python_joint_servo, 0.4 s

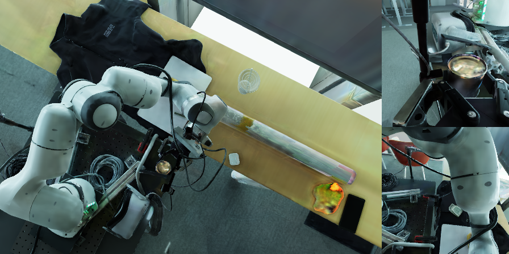R joints 12 69 -45 -98 16 80 -37, 260 -241 89, -93 21 -30, 22 98 0, 61. Camera 289 -334 1480, 12 6 -99, 49 -87 1
arm.servo_j([0.205, 1.207, -0.787, -1.703, 0.275, 1.402, -0.641])
arm.gripper.move(0.061)

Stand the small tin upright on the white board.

arm.servo_j([0.262, 1.182, -0.782, -1.738, 0.227, 1.451, -0.659])
arm.gripper.move(0.051)
